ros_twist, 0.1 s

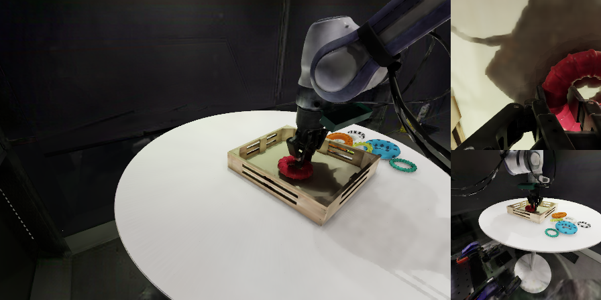R 635 119 28, 1 0 -100, -2 100 0, 28. Camera 289 558 369, 76 -42 -49, -50 -87 -4

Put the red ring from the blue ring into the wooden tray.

twist: {linear: {x: 0.000, y: 0.000, z: 0.000}, angular: {x: 0.00, y: 0.00, z: 0.00}}
gripper: {position: 0.006}
